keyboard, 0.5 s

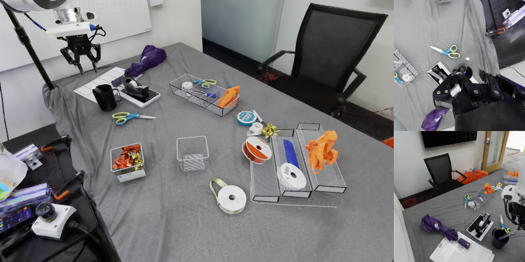R -445 397 818, 2 99 -14, -98 0 -20, 50. Camera 615, -4 67 74, 100 5 0

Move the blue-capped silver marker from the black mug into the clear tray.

> d3 f36 s6 q1
